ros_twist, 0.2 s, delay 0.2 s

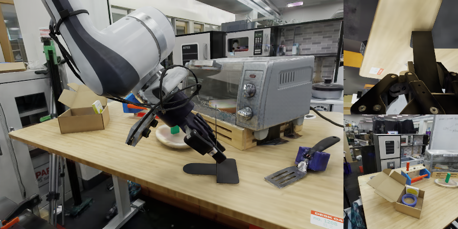R 396 -300 70, 23 -62 -75, 94 34 0, 32. Camera -25 -445 296, 81 51 -29, 51 -86 -7

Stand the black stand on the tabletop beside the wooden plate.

twist: {linear: {x: -0.004, y: 0.010, z: 0.008}, angular: {x: 0.03, y: -0.01, z: 0.01}}
gripper: {position: 0.058}
